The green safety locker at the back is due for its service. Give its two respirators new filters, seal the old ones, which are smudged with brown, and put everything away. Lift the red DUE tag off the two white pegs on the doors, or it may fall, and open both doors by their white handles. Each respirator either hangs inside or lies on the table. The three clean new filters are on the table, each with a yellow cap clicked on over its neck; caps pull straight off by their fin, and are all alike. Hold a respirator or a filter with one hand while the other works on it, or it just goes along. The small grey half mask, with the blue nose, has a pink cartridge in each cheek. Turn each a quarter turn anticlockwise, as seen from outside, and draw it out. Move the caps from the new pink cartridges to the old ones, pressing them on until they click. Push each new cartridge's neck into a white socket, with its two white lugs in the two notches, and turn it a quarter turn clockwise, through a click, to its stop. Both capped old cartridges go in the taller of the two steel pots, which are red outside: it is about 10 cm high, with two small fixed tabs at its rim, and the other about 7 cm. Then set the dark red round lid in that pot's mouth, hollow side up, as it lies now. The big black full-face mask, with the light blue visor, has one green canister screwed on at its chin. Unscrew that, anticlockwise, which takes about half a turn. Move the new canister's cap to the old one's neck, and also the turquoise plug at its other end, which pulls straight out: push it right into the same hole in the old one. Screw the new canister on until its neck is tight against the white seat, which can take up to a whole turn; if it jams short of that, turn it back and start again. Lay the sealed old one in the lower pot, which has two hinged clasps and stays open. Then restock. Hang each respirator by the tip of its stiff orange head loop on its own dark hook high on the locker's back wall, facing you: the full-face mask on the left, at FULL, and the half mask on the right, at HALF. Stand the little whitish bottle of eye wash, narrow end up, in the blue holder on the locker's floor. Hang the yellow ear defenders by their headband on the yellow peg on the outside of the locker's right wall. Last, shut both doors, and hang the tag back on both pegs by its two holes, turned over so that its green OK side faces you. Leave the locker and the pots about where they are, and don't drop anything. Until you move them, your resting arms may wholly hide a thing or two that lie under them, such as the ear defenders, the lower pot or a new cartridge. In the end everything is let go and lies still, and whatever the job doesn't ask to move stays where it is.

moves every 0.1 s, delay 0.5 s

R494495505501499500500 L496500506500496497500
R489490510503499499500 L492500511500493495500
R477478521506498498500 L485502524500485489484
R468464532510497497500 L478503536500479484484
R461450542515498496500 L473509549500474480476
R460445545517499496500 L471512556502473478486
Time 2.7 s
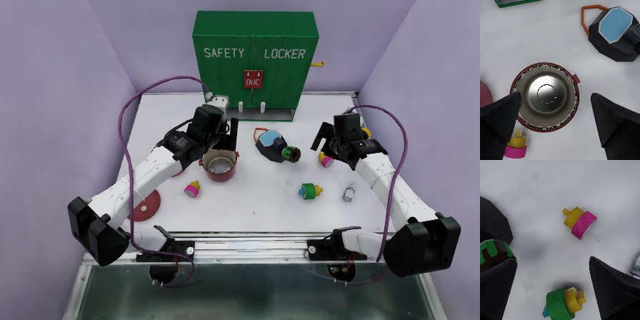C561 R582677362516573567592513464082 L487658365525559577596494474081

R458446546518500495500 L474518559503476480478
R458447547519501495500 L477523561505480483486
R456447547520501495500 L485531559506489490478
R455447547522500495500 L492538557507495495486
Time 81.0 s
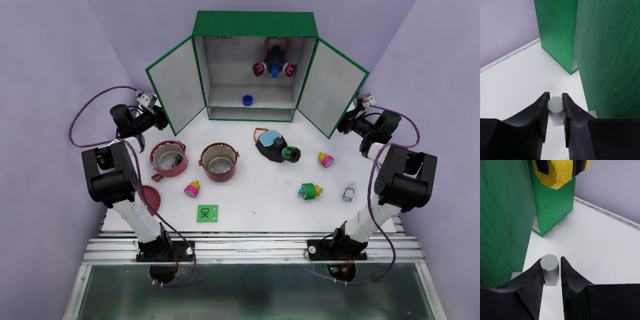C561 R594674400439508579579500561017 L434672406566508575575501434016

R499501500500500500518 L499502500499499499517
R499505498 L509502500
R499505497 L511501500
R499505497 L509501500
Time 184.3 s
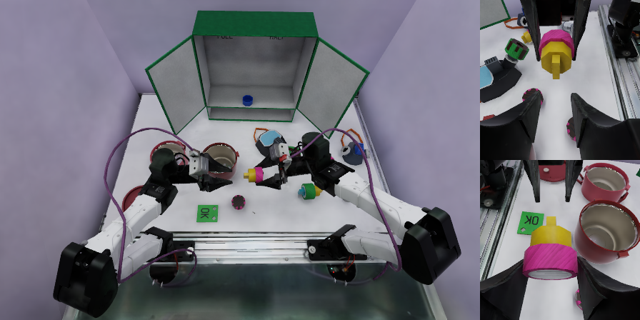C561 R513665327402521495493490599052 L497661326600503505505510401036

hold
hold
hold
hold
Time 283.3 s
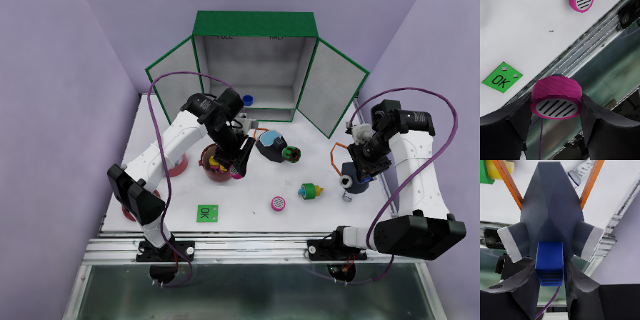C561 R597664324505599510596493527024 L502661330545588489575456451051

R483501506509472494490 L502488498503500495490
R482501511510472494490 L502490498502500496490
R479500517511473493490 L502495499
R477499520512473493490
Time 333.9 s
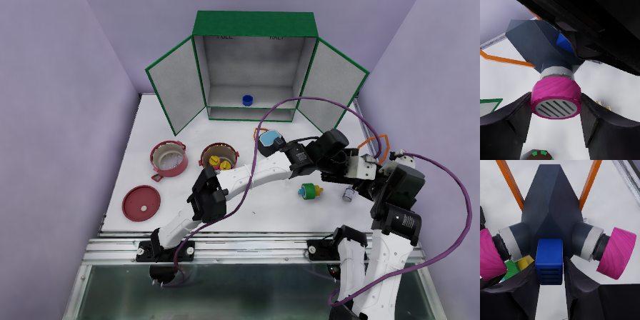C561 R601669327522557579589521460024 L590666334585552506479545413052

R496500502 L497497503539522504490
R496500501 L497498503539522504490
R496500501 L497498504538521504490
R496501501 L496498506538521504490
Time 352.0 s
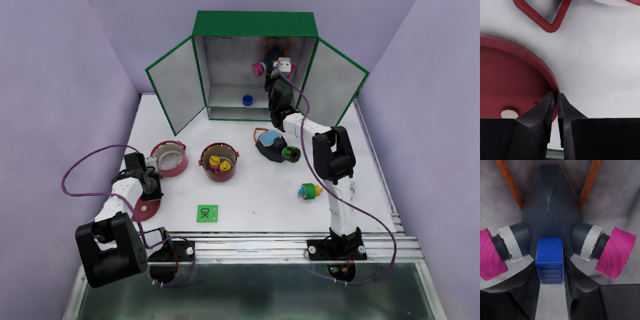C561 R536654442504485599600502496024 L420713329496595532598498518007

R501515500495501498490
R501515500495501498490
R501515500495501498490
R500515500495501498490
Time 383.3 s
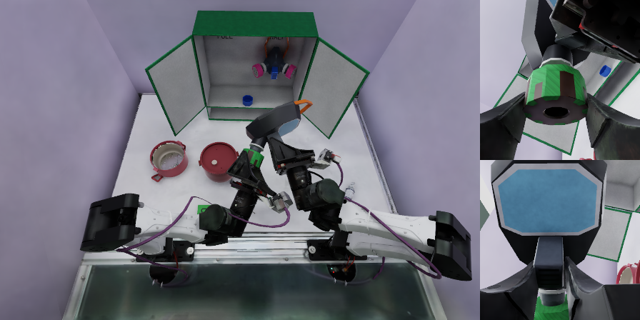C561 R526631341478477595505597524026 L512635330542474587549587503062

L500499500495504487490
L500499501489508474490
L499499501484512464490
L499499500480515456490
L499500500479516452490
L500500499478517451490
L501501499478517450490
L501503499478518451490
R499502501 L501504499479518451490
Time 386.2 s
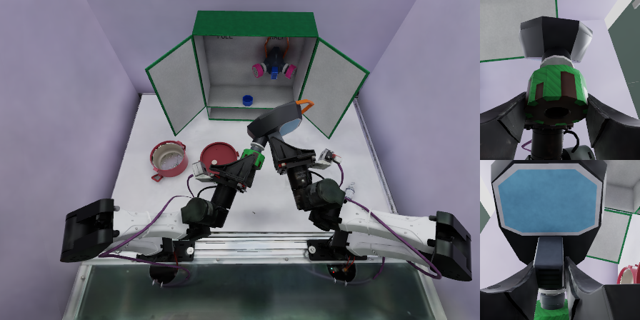C561 R526631342479477595504597524026 L510635330536472589475405481062

R497501499 L500499494498507491490
R497501499 L500500494500506495490
R497501499 L500500494501505496490
R498501499 L500500494501505498490
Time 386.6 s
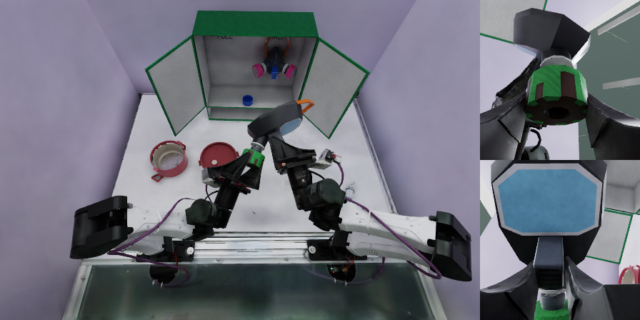C561 R526631342480477595504597524026 L511636330535473590439421500062

R498502499 L501500495502504498490
L502500496502504500490
L502499496502503500490
L503499497501503501490
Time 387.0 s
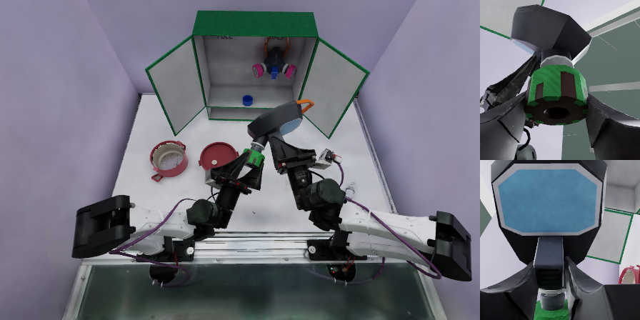C561 R526630342479477595503597524026 L511636330536473589432426505062

R502501501 L503499498
R502501502 L503499498
R502501501 L503499498
R501501502 L503499498
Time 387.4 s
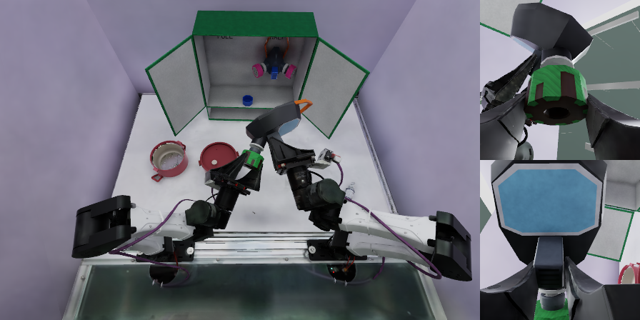C561 R525631341477477595504597525026 L510636330536472589430428506062

R501502502 L503500498
R501502502 L503500498
R501502502 L503500498
R501502502 L503500498
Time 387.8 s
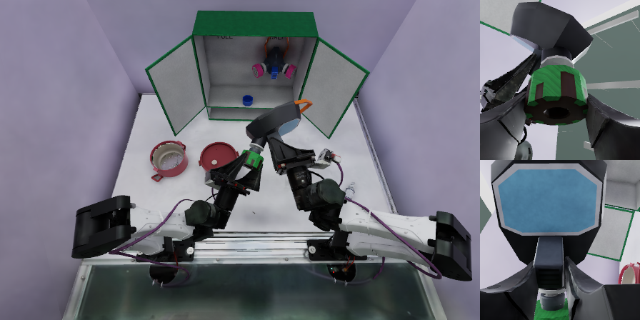C561 R525630341477477595503597525026 L510636329537472588430429506062

R501502502 L503500498
R501502501 L503500498
R501501501 L502500499
R501501501 L502500499
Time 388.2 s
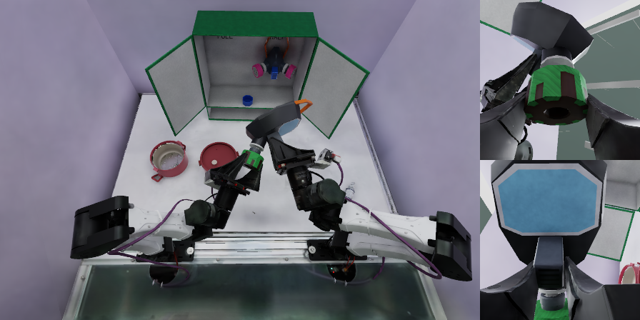C561 R525630341477477595503597525026 L510636329538472588431428506062

L502500499
R501501501 L501500496
R501501501 L500501494
R501501501 L499502492
L498503490
L498503491
R501501501 L499502492
R502501502 L500501493
R502501502 L500501494
R502501502 L500501494
R502501502 L500501494
R502501502 L500501494
R502501502 L500501494
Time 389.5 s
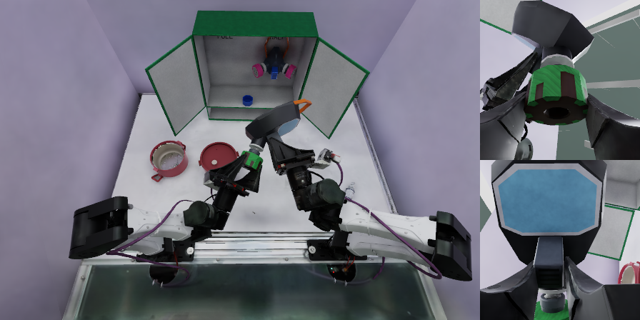C561 R525631341477477594504597525026 L510636329538472588431428507062

R504500504 L499502492
R505500507 L498502490
R506499509499502500490 L497503488
R507498511 L497504487
R510497513499504501490 L497503486
R508493510500502502490 L492503493500497500490
R508483506502501506490 L481505506498490498490
R509476503504501509490 L477504511496487497490
R510472501504501511490 L477504513496487497490
R510470500505501512490 L478504515495486497490
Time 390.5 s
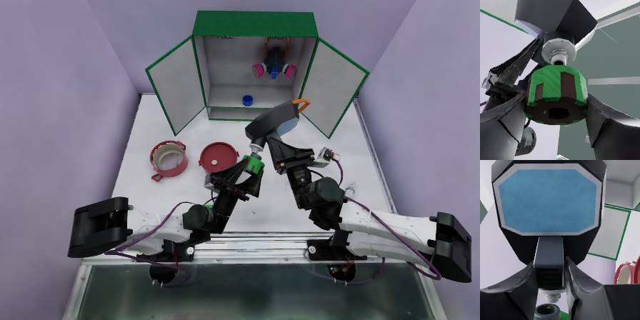C561 R525633343476479595507597523026 L512636323544471585432427510062

R510470500505502513490 L478505517495486497490
R511469500505503513490 L478505517495486497490
R512468501505503513490 L478505517494486497490
R512469501505503513490 L480506517494486497490
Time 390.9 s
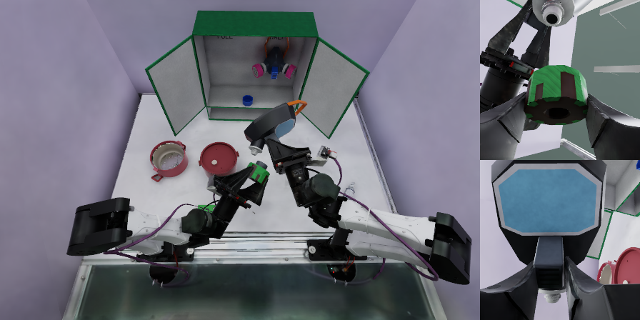C561 R525638345475484595515597520026 L514636319550469581434426512062

R511474500505503512490 L482506517494487498490
R510481499504502509490 L485506515495489499490
R507489499502502506490 L488507512495491500490
R504496500 L492506509496493500490
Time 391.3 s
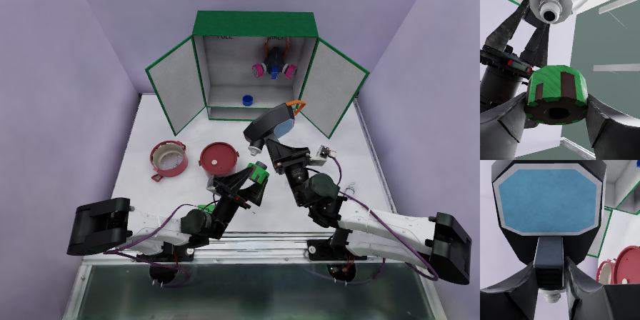C561 R524637345474484595515597520026 L513636319549468581434426511062

L494504507497495500490
R499504501 L497503505498497500490
R497505500 L499502503
R497505500
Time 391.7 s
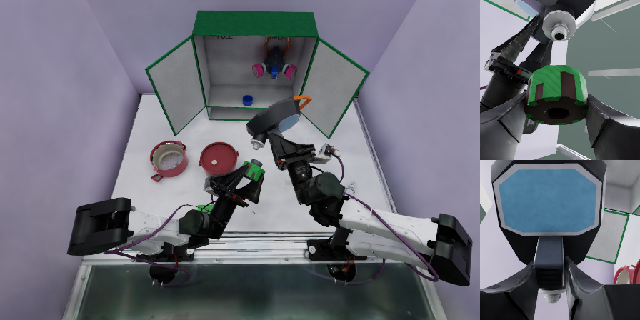C561 R526631345477478595505597524026 L510636321544469584432428509062

R497504500
R497504500
R497504500 L502501499
R497504500 L502501499
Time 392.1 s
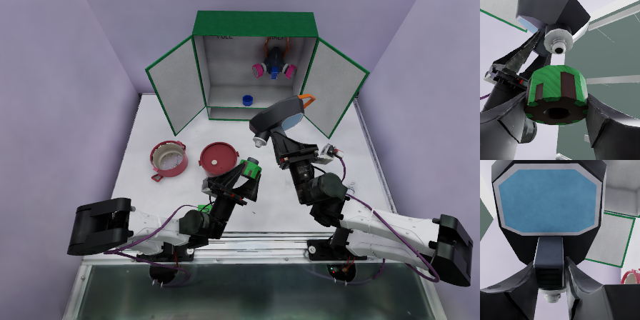C561 R528629345479476595503597525026 L508637322539471587431428507062

R498504501 L502501499
R498504501 L502501499
R498503500 L502501499
R498502499 L502500499
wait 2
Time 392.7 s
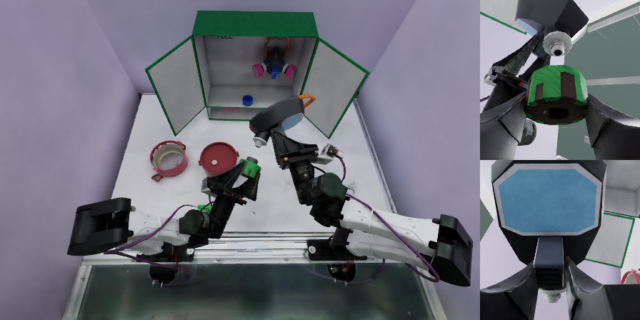C561 R528629345479477595503597525026 L508637323539471588431428507062

hold
hold
hold
R502502501499498497490 L496497504502499503490
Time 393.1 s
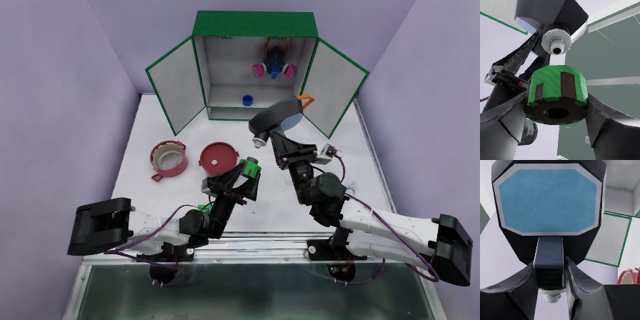C561 R528630345479478595504597524026 L508637323539471588431428507062

R503504501498497494490 L492496508504497507490
R506509501495493488490 L483493517508493516490
R509510501493490485490 L477492522511491523490
R509514500491486481490 L474494526514489532490
R506521498489484478490 L477498527515488538490
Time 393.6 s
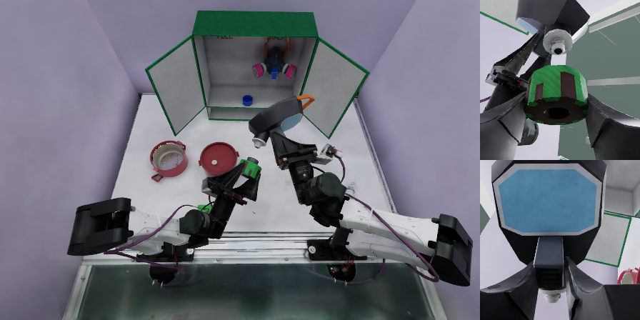C561 R527630345479478595504597524026 L508638323539472588432427507062

R501530496486482475490 L481504528514488543490
R498537494485481473490 L485506529514489545490
R498539492485481472490 L485502529514489545490
R500536490486481472490 L483495528515490543490
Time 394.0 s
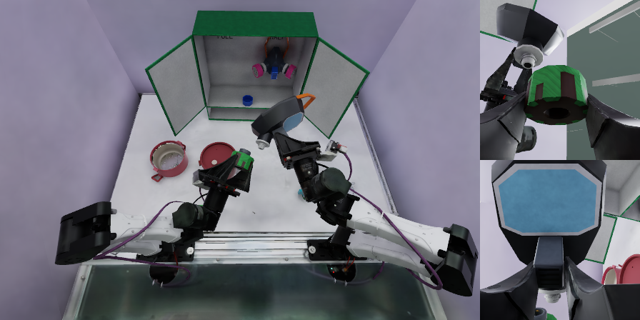C561 R530632346475483595513597521026 L503634328536470588436423499062

R501532488487482473490 L482490527516490542490
R502529488489482474490 L480488527517490541490
R501530488489482474490 L480486526517490541490
R502532488489483474490 L479484526518490540490
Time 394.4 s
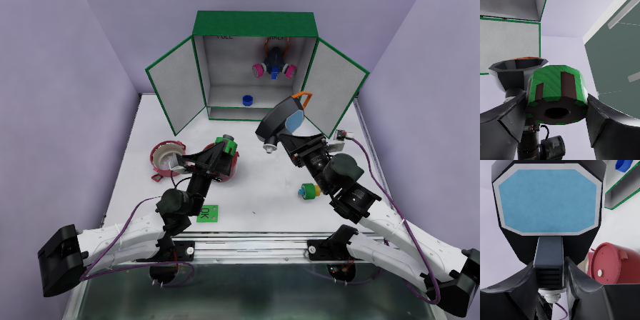C561 R534638348461503592533594511026 L490632340531469590470407478062

R502533486489483474490 L478482527519490540490
R502533485490483474490 L477481528519490540490
R502533484490483474490 L475480528520489539490
R503533484490484473490 L475476527521489539490
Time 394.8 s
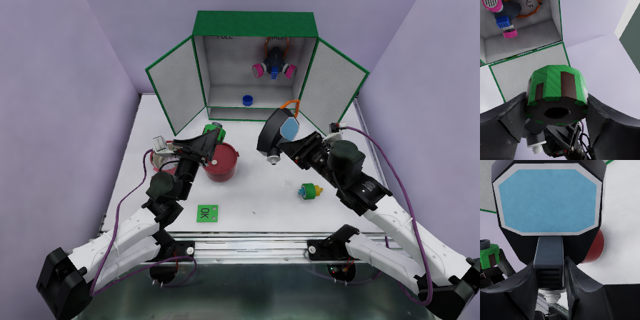C561 R535647346451527583554584505026 L481631350531470590511407465062

R502534483490484473490 L474475527522488539490
R502535480490484473490 L472472527524488539490
R502537478490484473490 L471468527525487539490
R504538478490485472490 L470465527527487539490
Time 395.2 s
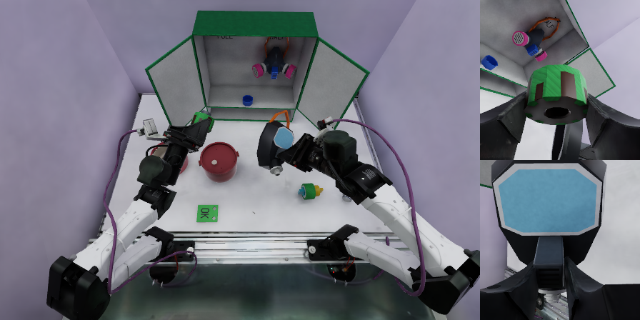C561 R535656342448549569572569505026 L473630360532471590547422458062

R505539478490486471490 L473463524526488536490
R506540478490487471490 L475463521525489533490
R506541476490487470490 L482465513522491525490
R507541474489487470490 L487467507519493518490
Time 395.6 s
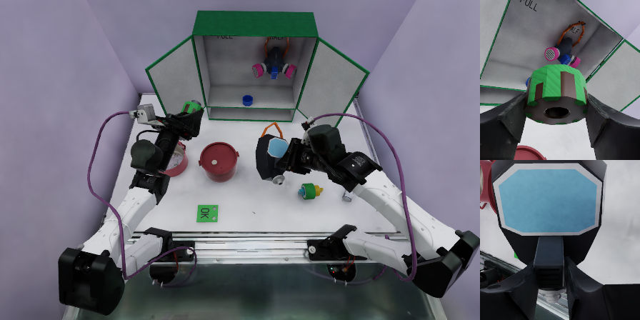C561 R534665338451568555585552511026 L464629370534473590575450457062

R508540473490488470490 L492470501516495511490
R509538473490488470490 L493471499513496506490
R513531477492491474490 L493472499512496503490
R516524481494493477490 L493473499511496502490
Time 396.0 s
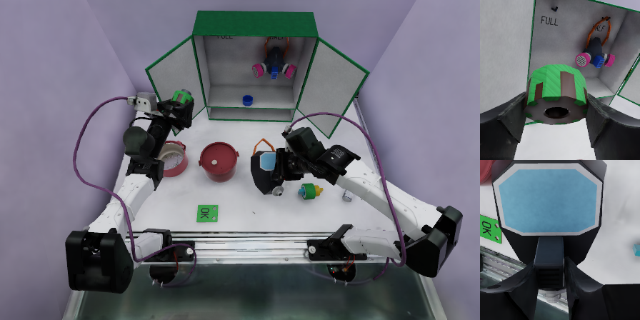C561 R531676332461583539592533520026 L457627379536472589589483459062

R520515487496496483490 L493473499511496502490
R522508491498498486490 L493474499510496501490
R521505493499498488490 L494476499509496501490
R521504493499499489490 L495483499506497500490
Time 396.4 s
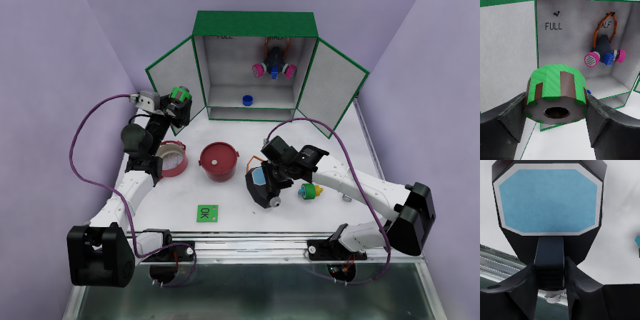C561 R527687325476594526594515531026 L456626380538471588591495459062

R521505493499499489490 L496493500503497500490
R521505492498499489490 L497499501
R520505492498499489490 L498502501
R516504493498499491490 L499503501
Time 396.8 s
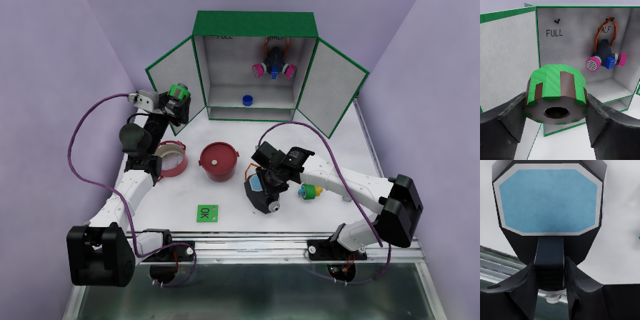C561 R526691323482596522594509534026 L455622380538467586591499459062

R512504494498499494490 L500503501
R507503496499499496490 L501503500
R504502498 L502503500
R502502499 L502503500
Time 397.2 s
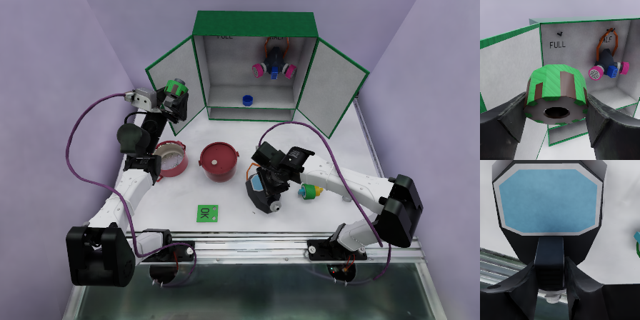C561 R527691323484596523594507534026 L455618380537463585592502461062

L501503500
L501503500
L501503500
L501503500
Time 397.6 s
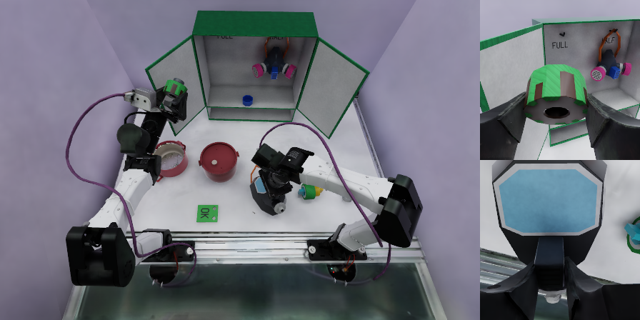C561 R531691322491597522593501536026 L454618380536462586593501462062

L500503500
L500502500
L501502500
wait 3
R500505499
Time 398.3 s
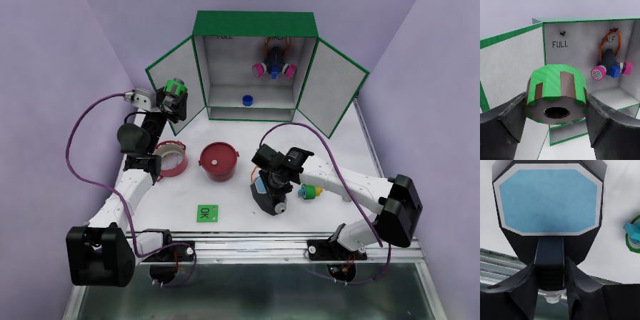C561 R531692322492597522593500536026 L454619380535463586593501462062

R500508499
R500514500
R499517501
R498515502
R497513502500501502490
R496510503
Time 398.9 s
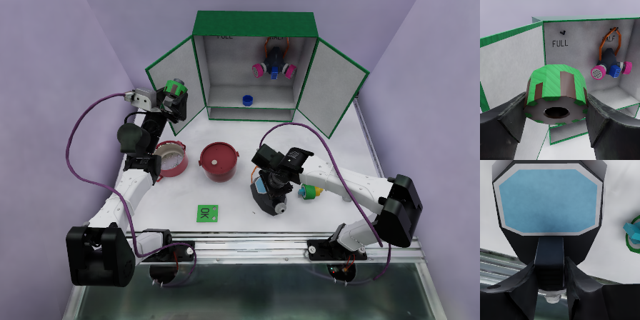C561 R531692322492597522593500536026 L454619380535463586593501462062

R497509503
R497508503
R498508502
R498508502
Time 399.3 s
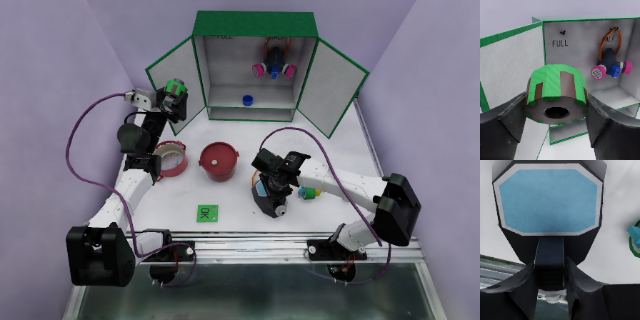C561 R532697321493598520593499536026 L454619380535463586593501462062

R499508502
R499507502
R499506501
R499506501
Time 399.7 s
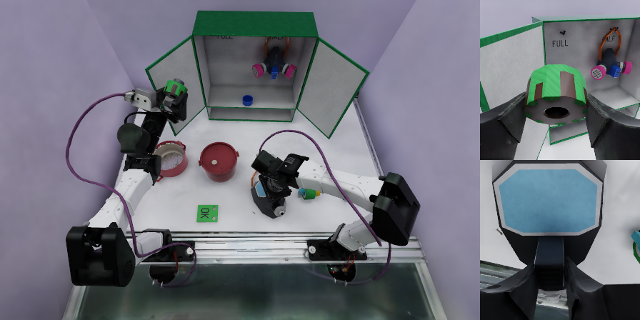C561 R532700321492597521593500536026 L454619380535463586593501462062

R499506501
R499506501
R499506501
R499506501
R499506500
R499505500
R499505500
R499505500
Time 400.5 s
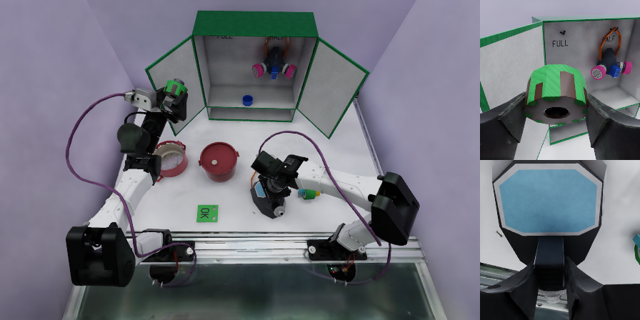C561 R532701321492597521593500536026 L454619380535463586593501462062

R499505500499501500530
R499505500499501500530
R499505499499501500528
R501503498
R503502497
R503501497
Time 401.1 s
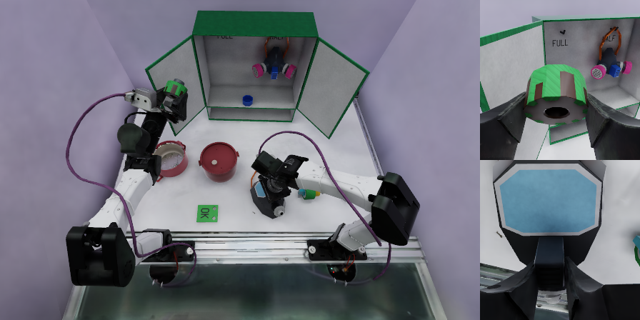C561 R532701322491597522593500537026 L454619380535463586593501462062

R503501497
R503495495 L502505494498502503490
R503489493 L504510489497504507490
R504476491 L509522477492507515490
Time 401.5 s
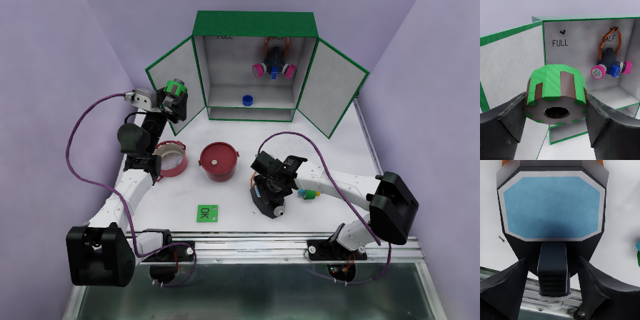C561 R531702322490597522593501537055 L454619380535463586593501462062

R503463491500499500500 L513530468489510522490
R502452494502502502500 L517542460485513528490
R503446496503506503500 L521552458482516532490
R510455498502515502506 L523563459479517534490
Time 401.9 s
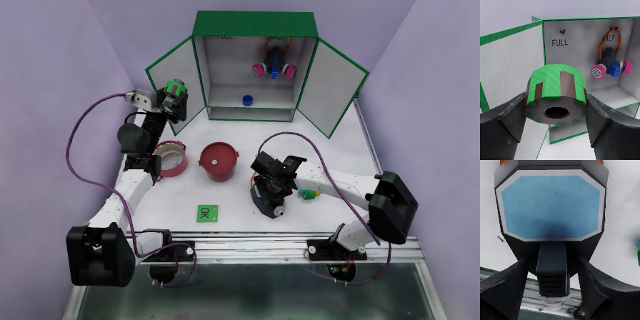C561 R531702322491597522593500536055 L454620380536464586592501462062

R517465500501523501506 L523570460477517536490
R523475503501531500510 L524569459476517536490
R526479508502537500506 L525562457478518536490
R525481511504540501509 L524556455480518536490
